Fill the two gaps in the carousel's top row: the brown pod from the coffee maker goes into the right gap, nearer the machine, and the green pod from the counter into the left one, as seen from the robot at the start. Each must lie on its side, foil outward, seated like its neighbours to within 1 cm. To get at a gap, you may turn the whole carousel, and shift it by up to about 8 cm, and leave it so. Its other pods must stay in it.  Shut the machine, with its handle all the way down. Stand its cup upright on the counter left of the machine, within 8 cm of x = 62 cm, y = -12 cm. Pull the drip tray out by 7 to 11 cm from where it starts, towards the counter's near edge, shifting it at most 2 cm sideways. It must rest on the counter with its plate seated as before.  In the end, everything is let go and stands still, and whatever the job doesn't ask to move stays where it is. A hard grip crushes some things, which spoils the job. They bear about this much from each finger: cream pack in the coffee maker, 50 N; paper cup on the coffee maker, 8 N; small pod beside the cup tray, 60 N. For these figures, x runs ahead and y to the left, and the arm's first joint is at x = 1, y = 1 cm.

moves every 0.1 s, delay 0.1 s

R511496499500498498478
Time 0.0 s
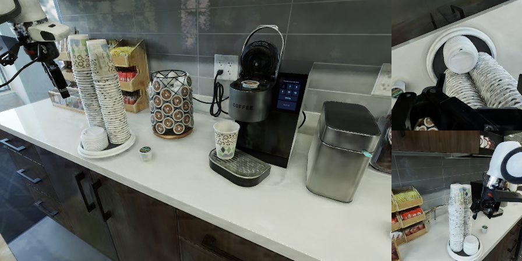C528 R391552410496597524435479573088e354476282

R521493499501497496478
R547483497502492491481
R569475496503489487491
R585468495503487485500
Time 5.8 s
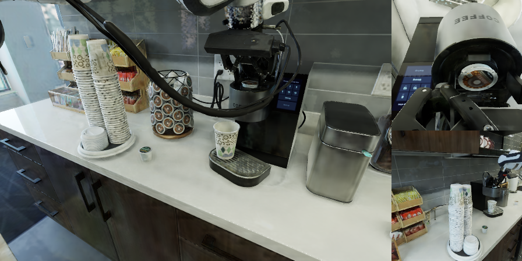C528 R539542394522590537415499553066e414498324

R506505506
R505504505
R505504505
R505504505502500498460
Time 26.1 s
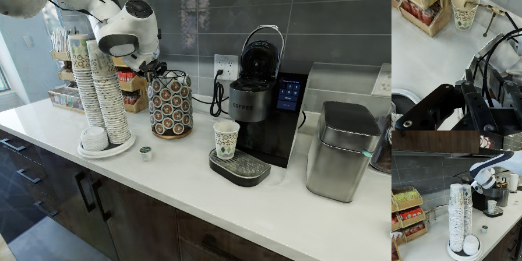C528 R453555465486571569598500520028e388487330

R509500482500483500490
R511500484500483500490
R513500486501483500490
R514500488501483500490
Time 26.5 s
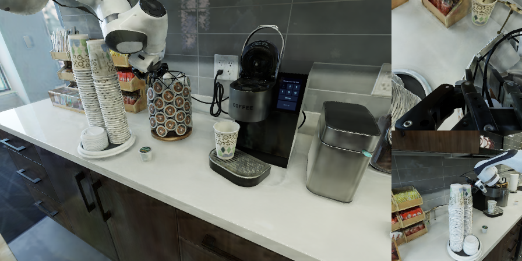C528 R453555458474571565593500537028e390487328

R516500490500483500490
R519500492500483500490
R520500494500483499490
R521500494500483499490
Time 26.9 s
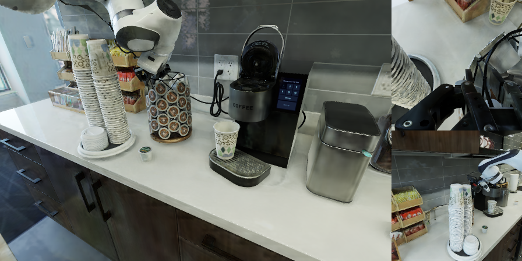C528 R453555451462570560585501552028e394488328

R521500494500482499490
R522500494500482498490
R523500494499482498490
R523500495499482498490
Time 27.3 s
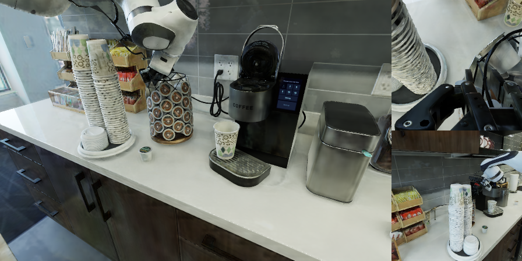C528 R456555446452569554575501566028e400492330

R523500495499482498490
R521500498500485498490
R519500500500488498490
R516500503499492497490
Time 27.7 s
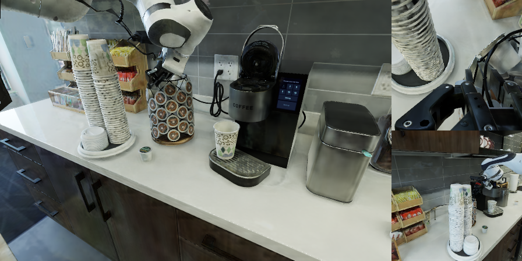C528 R459555442444569546564501577028e406497333

R514500506499495497490
R512500507499496497490
R511500507499497497490
R510500507499498498490
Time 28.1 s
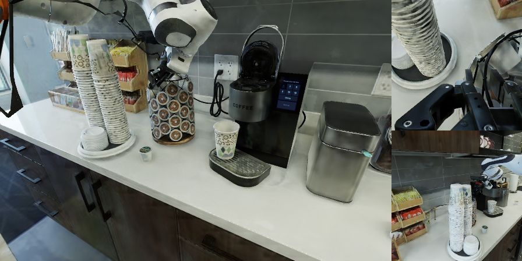C528 R460555441442569543561501579028e409500334

R510500507
R509500507
R508500507
R508500507
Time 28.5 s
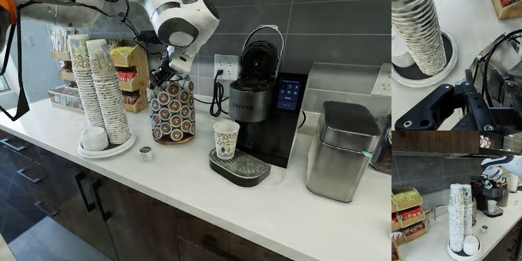C528 R461555441441569542559501581028e410502335

R507500506
R506500506
R506500506
R506500505500502498490
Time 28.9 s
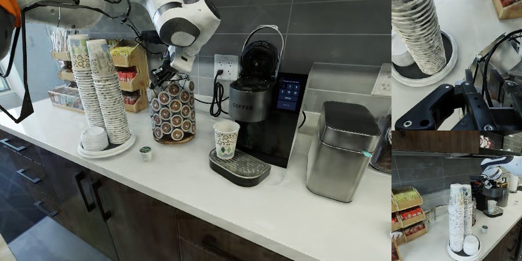C528 R461555442441569541558501581028e411503335

R505499505
R505499504500502498514
R505499504500502498512
R504499503500502498512
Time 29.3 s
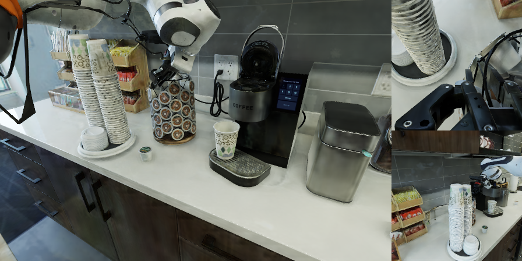C528 R462555442442570541559501581031e411503336

R502498502500501499505
R499497500
R498497500
R498497500
R498497500
R498497500
R498497500
R498497500
R498493499501501500500
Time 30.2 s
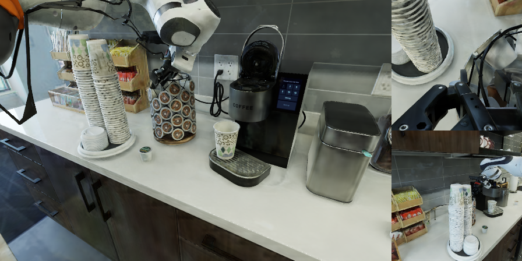C528 R463556443443571542560501580040e411504336

R498489498501503500500
R497478495501507500500
R495468493501511500500
R493470466501514500526
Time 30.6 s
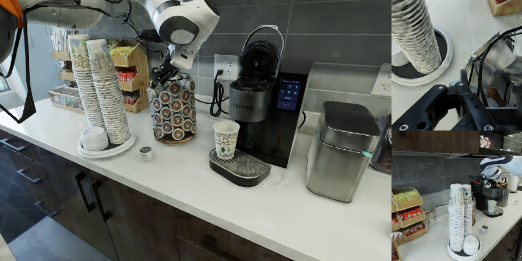C528 R463554444445571543562501579040e410502335

R491475439501515501526
R488493418501514501523
R483508407501513502513
R477536417500508501500
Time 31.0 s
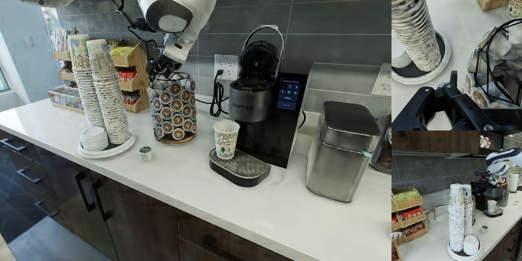C528 R466547433453573550573500569064e403492327

R472559429500502499500
R471580445498498497500
R472592455497495496500
R474595461497494496500
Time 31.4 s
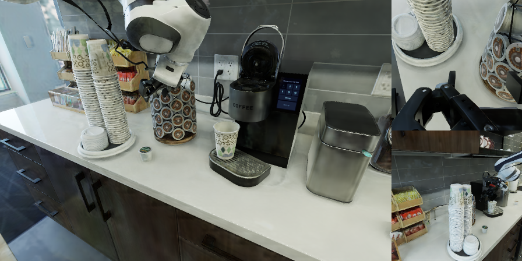C528 R464563415456574550576501564066e395484318

R476593463497493495500
R480575470498493496500
R483559475499494497500
R486534483500495498500
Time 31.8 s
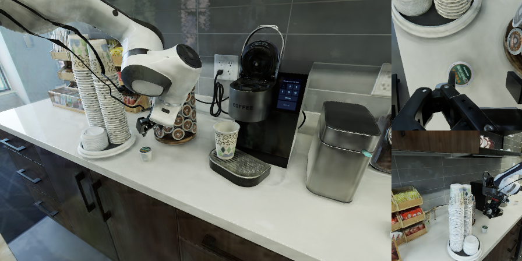C528 R460589407457578545574502567066e396485319

R489516489501496498500
R490504492502497499500
R491500493502497499500
R491500493502497499500
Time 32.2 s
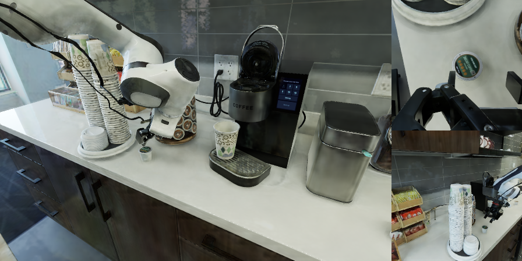C528 R459595405457579544573502568066e397486320

R491500493502497499500
R491500493
R492499494
R495498496
